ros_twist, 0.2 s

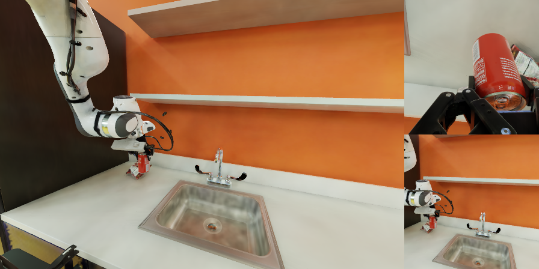R 584 145 160, 43 11 -90, -25 97 -1, 58. Camera 18 -328 420, 95 26 -16, 27 -96 5

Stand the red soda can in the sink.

twist: {linear: {x: 0.003, y: -0.248, z: 0.003}, angular: {x: 0.00, y: 0.00, z: -0.41}}
gripper: {position: 0.017}
